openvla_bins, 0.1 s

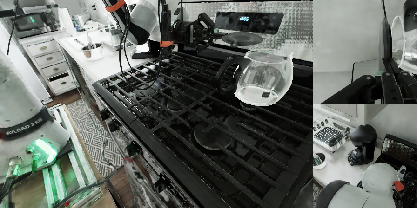R 207 -215 483, 73 35 -59, 11 79 60, 4. Camera 361, -12 -79 -61

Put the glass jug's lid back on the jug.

133 132 125 128 128 128 0
